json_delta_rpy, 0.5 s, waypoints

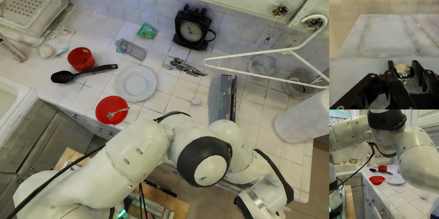R 241 -546 -140, 23 1 -97, -3 100 0, 32. Camera 166 -173 811, 35 15 -93, 40 -92 0

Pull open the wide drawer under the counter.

{"arm": {"position": {"x": -77.7, "y": -4.0, "z": 0.3}, "rotation": {"roll": -0.2, "pitch": 8.2, "yaw": -0.2}, "grip": 0.00}}
